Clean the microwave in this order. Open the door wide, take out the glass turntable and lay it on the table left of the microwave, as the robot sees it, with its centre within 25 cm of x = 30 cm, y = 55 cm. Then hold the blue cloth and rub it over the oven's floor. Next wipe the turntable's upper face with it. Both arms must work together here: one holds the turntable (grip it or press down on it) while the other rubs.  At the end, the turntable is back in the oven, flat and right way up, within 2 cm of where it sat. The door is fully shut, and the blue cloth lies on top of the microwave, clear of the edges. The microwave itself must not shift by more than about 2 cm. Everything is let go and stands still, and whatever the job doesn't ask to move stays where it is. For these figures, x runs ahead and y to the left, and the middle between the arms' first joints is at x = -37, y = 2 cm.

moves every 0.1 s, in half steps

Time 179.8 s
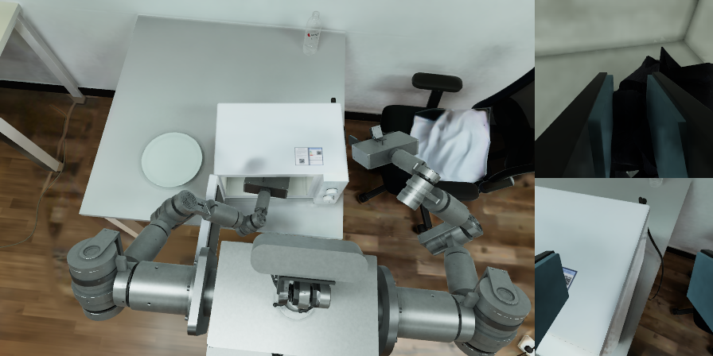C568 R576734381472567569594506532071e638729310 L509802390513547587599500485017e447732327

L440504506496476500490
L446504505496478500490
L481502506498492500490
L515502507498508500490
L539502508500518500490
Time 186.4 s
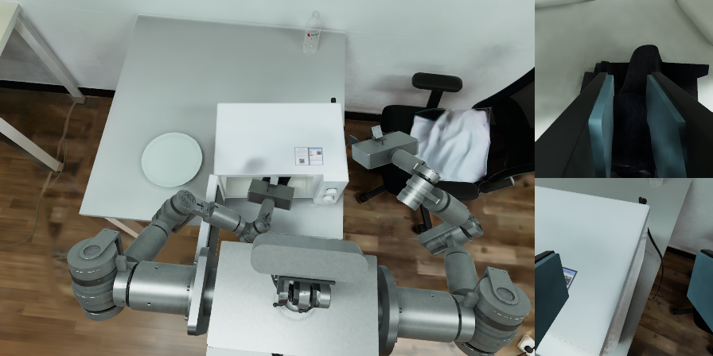C568 R576734381472567569594506532071e638729310 L515807377517561577597501478016e447732327

L506500499500502500490
L464502500498482500490
L460502498498482500490
L462502498500484500490
L478502498500492500490e491512491
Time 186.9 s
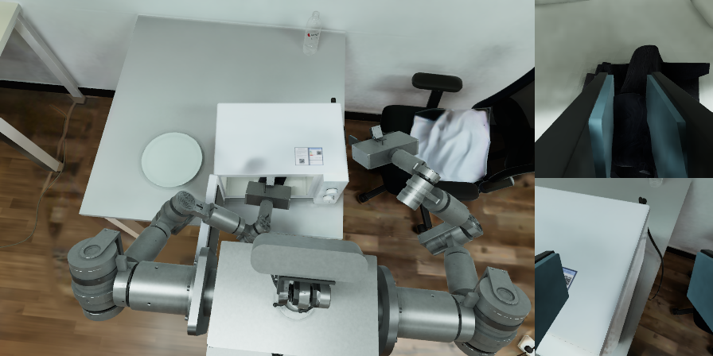C568 R576734381472567569594506532071e638729310 L511806376512561578599500486016e446733326

L494504499
hold
hold
hold
L498488478500496502490
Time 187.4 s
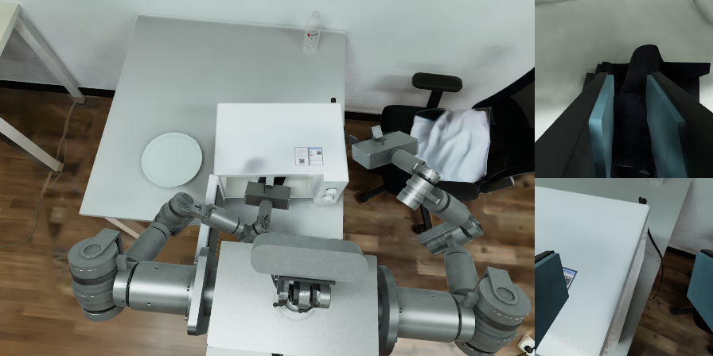C568 R576734381472567569594506532071e638729310 L509806375510562578599500487016e445734326

L494476458502492502490
L496470442494498497490
L495464436485502493490
L500452438471508493490
L506442437461512492490
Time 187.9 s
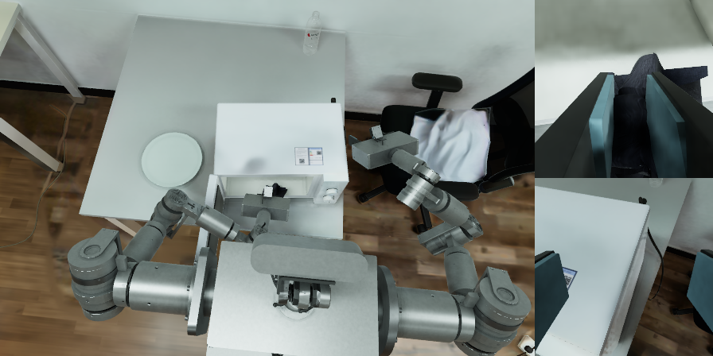C568 R576734381472567569594506532071e638729310 L509797358514574566599494485016e441732329

L505430451459510494490
L506422457455510497490
L509406449459506496490
L509396435464502498490
L510390437470504501490
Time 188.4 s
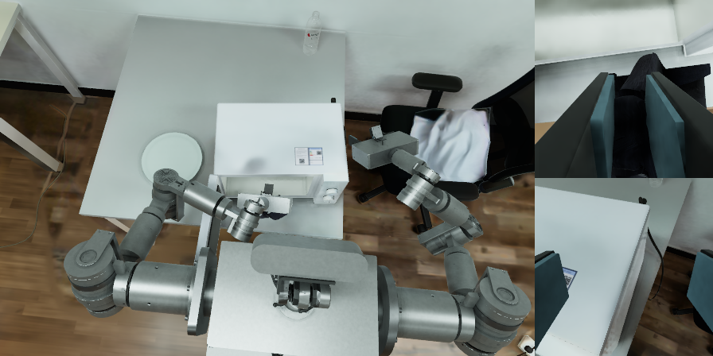C568 R576734381472567569594506532071e638729310 L510774343518593533598487485016e438719339

L509388447478502500490
L509382469488500499490
L509376489496498498490e533406527
L508386517506494495490e519402526
L506394536514492495490
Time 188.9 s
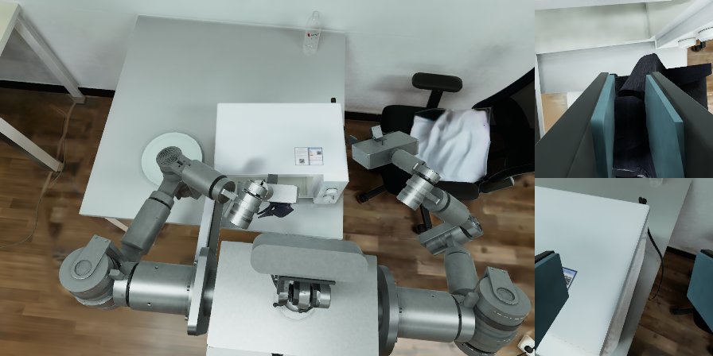C568 R576734381472567569594506532071e638729310 L512746338519595526598484487015e446700344

L508422557519490494490
L512446577522488496490
L514474599524482496490e489450509
L516496615526478495490e489460507
L513506629528476497490
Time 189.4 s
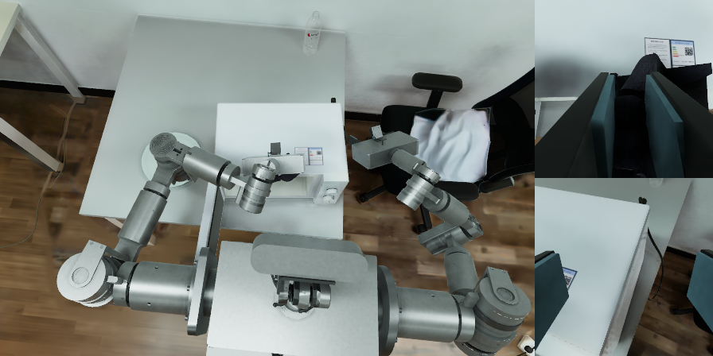C568 R576734381472567569594506532071e638729310 L516734364517585550598481500015e446687346

L515514625526476495490
L518516621524476496490
L520518613522476496490e529494489
L521514588518480498490e539490486
L519506572516482500490
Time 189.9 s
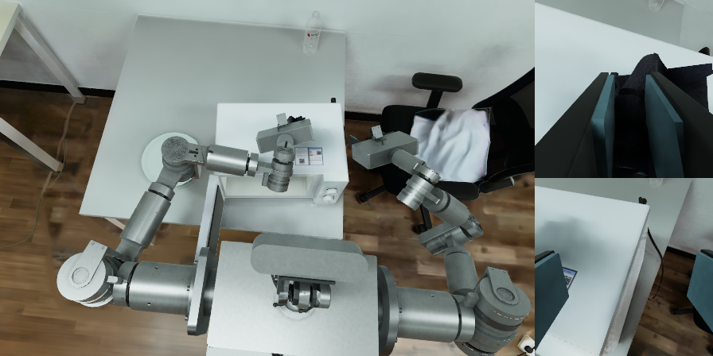C568 R576734381472567569594506532071e638729310 L520737392508573568596476515015e451687344

L518522534510490499490
L513536507504494500490
L505542491
L504542483
L504540481e504510498
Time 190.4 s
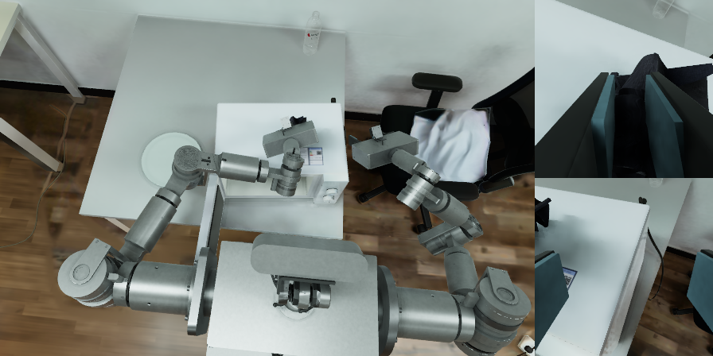C568 R576734381472567569594506532071e638729310 L523746395504569572595474520015e457693341

L502538482e504508498
L501520492500502500536
L500508496500500500536
L500500500500500502525
L500500500500500500505
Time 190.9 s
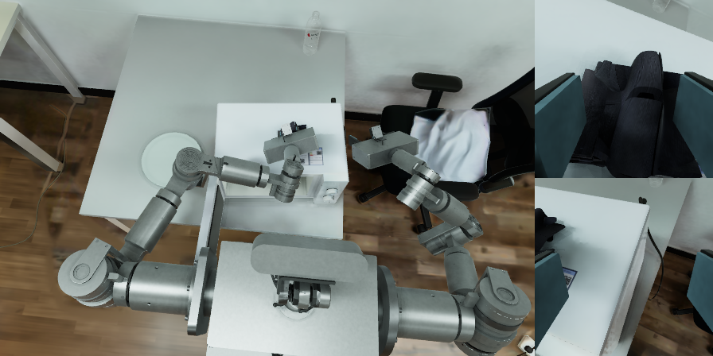C568 R576734381472567569594506532071e638729310 L524750393504570572595474519050e458694340

hold
hold
hold
L500500500500500500520
L500500500500500500520
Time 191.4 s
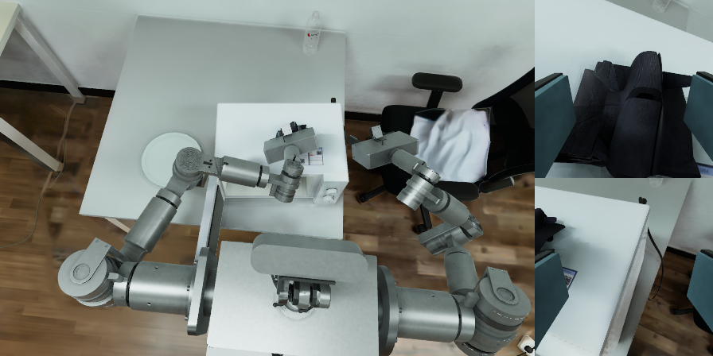C568 R576734381472567569594506532071e638729310 L524750393505570572595474519062e458694340

L500500500500500500508
hold
hold
hold
L500500500500500500513
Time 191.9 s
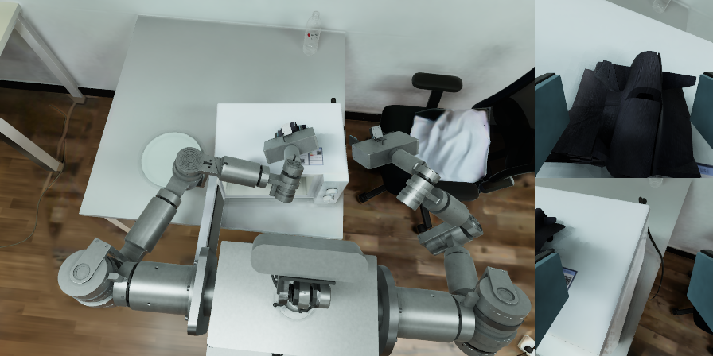C568 R576734381472567569594506532071e638729310 L524750393505570572595474519074e458694340

L500500500500500500513
hold
hold
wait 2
L500496500
L500492500
